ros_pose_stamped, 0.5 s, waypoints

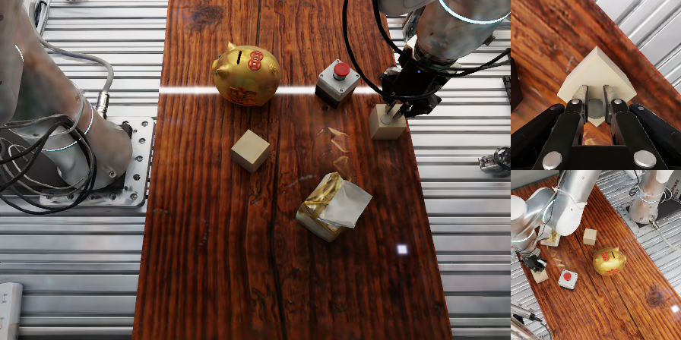R 655 90 73, 3 3 -100, 71 -71 0, 12. Camera 361 -312 725, -1 37 -93, 100 1 -1
pose: {position: {x: 0.6553, y: 0.0896, z: 0.0734}, orientation: {x: -0.923, y: -0.383, z: -0.022, w: 0.010}}
gripper: {position: 0.0116}

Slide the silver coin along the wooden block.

pose: {position: {x: 0.6521, y: 0.0857, z: 0.0744}, orientation: {x: -0.923, y: -0.383, z: -0.023, w: 0.010}}
gripper: {position: 0.0122}
